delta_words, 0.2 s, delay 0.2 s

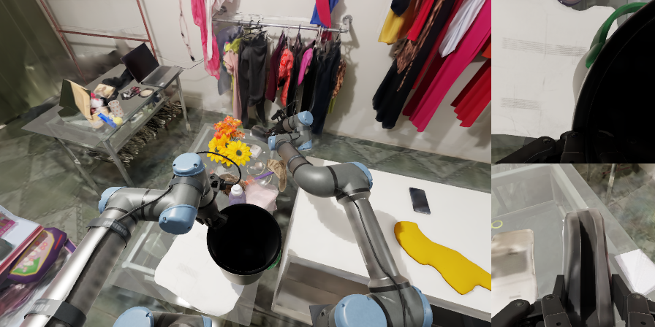R 126 923 1118, -58 68 45, 61 0 79, 45. L -112 742 395, 11 99 -4, 95 -12 -29, 5. Camera 1035, 0 73 68, 100 0 0

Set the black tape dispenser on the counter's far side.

R right 66 up 55 near 56 cw 9 close 41 L close 5
